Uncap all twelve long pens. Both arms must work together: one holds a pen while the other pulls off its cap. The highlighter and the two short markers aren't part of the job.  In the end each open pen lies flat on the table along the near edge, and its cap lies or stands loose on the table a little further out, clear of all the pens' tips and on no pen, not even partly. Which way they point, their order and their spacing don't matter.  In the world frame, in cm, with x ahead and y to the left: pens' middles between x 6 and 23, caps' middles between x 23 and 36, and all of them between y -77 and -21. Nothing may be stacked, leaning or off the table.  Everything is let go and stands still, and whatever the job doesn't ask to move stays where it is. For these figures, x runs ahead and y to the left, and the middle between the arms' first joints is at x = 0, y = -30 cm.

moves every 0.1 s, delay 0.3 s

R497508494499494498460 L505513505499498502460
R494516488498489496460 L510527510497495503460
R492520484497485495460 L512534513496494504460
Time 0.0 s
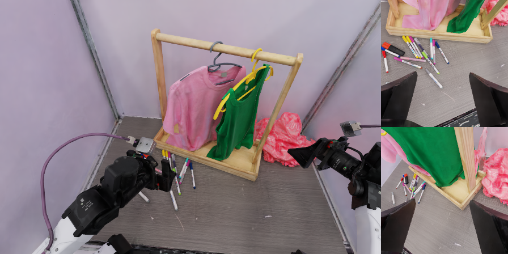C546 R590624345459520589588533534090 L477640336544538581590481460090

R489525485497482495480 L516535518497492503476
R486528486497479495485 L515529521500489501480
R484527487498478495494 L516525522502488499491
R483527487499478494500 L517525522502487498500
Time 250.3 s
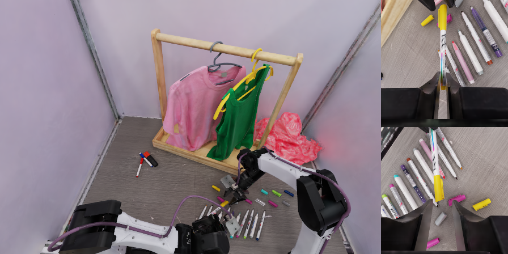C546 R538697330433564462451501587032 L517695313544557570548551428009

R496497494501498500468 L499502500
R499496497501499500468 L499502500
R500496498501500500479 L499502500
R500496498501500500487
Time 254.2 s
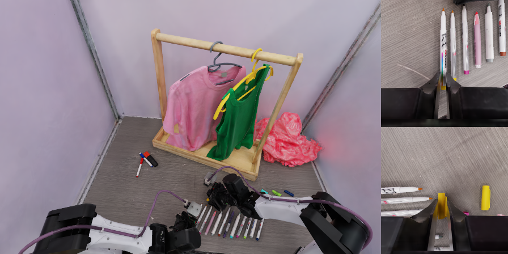C546 R522710337437566540556504583013 L501708310541564565586497449009

R496502520505505500490 L500506502500498501491
R496501519505505500490 L502503502
R497501518504505500490 L503500502
R499501517504505499490 L502500502
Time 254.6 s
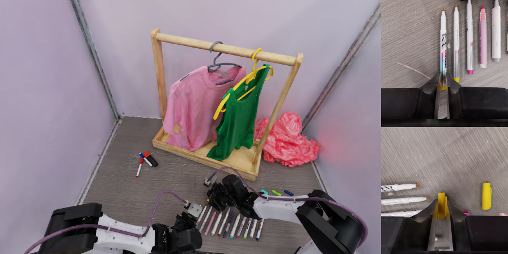C546 R523712337438567541558504582013 L500711310538566565586499450009

R499501516504505499490
R499501516504505499490
R499501516504505499490
R500501513503504499490
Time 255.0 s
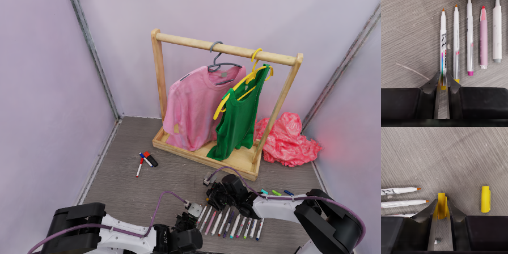C546 R522712338438567541558504582013 L500711310538565565586499450009

R502501509502503499490
R502501506501503499490
R502501505
R502501504
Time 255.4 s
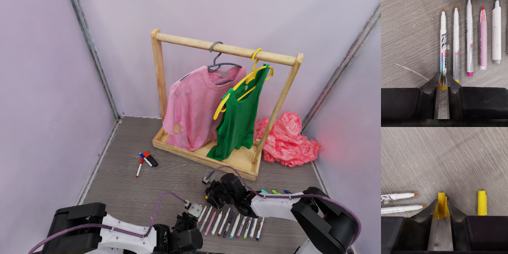C546 R521712340438566543559502581013 L500711311538565566587499450009

R502501502
hold
hold
hold
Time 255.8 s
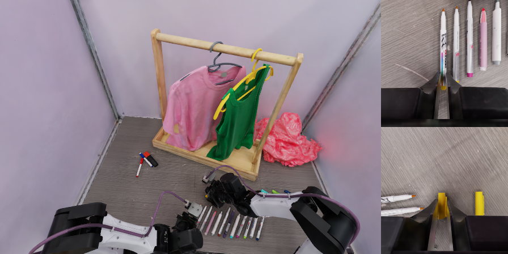C546 R521712341439565545561501580013 L501711311538565566587499451009

hold
R501501499500500500514 L499500500500500501514
R501501499500500500511 L499500500500500501508
R501501499500500500510 L499500500500500501507
R501501498
R501501498
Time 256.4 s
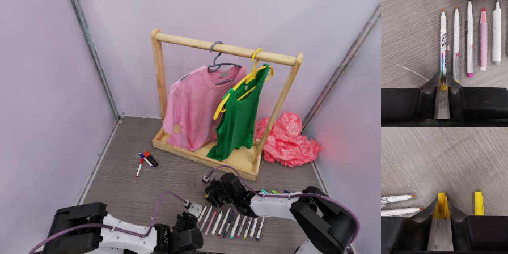C546 R521712342440565546561501579019 L500712311538565566587499451014

R500501498
R501501498
R499491500502499502500 L504489500500501495500
R498480503504499504500 L508480500501501491500
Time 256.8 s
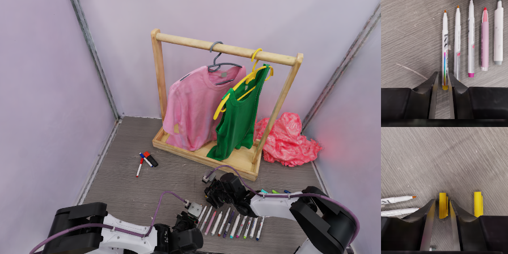C546 R521712342440565546561501579024 L500712311537565566587499451017

R495464504508499507500 L513465501502500484500
R493449506511499510500 L518453502503500478500
R504437504510506508520 L513448501502507486527
R516434503507514506520 L506447500502514496527
